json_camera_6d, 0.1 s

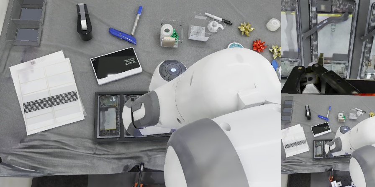R 54 59 886, -7 34 94, -100 1 -7, 83. Camera 899, 7 -35 -93
{"arm": {"position": [0.054, 0.059, 0.886], "rotation": [0.032, 0.940, -0.339, -0.997, 0.007, -0.074], "gripper": 0.083}}

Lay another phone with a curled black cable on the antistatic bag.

{"arm": {"position": [0.077, 0.069, 0.886], "rotation": [0.037, 0.936, -0.350, -0.997, 0.012, -0.073], "gripper": 0.084}}
